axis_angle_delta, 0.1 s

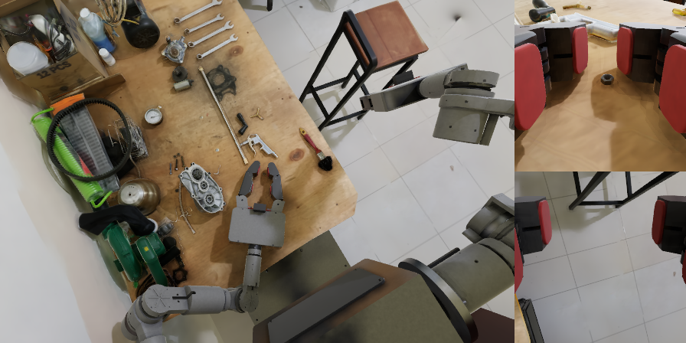R 439 -497 227, 26 -30 -92, -23 -94 24, 106. L 459 -89 22, 78 -57 -26, -60 -80 -5, 38. Camera 292 40 1056, 15 -9 -98, -49 -87 1

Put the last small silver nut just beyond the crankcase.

right gripper: 10.6
left position: -0.2 0.1 0.1; rotation: -0.75 -0.63 0.20 0.2; gripper: 3.9
